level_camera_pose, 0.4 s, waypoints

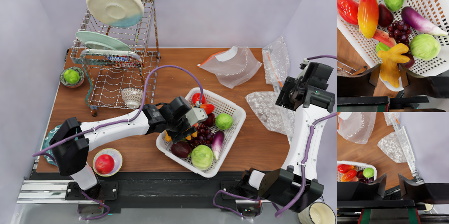R 431 701 433, 25 77 58, 92 0 -40, 38. L 50 831 382, 49 82 29, 39 9 -91, 57. Camera 954, 1 87 49, 100 -1 0
R608675358525577558592500460038 L512708346549582529539509409057

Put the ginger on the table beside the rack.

R608675358525577559592500460037 L517696348559572535539512409017
